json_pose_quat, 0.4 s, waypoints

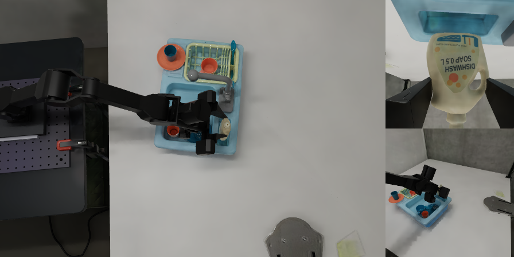R 628 -100 176, 76 -8 -64, 11 99 1, 50. Camera 519 -348 1207, 1 24 -97, 100 -8 -1
{"arm": {"position": [0.628, -0.100, 0.176], "rotation": [0.424, 0.054, 0.904, -0.019], "gripper": 0.050}}

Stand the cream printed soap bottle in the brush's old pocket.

{"arm": {"position": [0.628, -0.097, 0.151], "rotation": [0.440, 0.054, 0.896, -0.020], "gripper": 0.044}}
